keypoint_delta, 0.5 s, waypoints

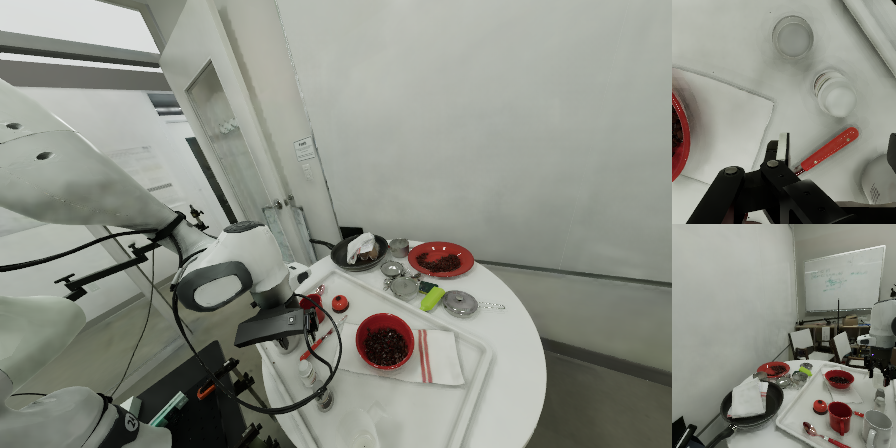R -211 435 327, -1 100 0, -100 -1 -4, 63. Camera 592, -10 38 92, 97 25 0

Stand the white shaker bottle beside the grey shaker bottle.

R515463508506500502497502501
